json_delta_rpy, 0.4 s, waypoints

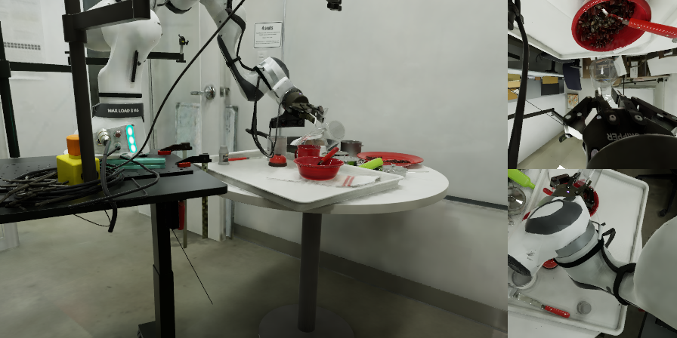R 575 -144 200, -5 -95 -31, 100 -6 2, 26. Camera -167 -1085 295, 47 86 -22, 88 -47 2

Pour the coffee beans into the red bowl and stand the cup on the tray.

{"arm": {"position": {"x": 3.1, "y": 1.4, "z": -7.1}, "rotation": {"roll": -0.3, "pitch": 1.0, "yaw": 0.8}, "grip": 0.00}}
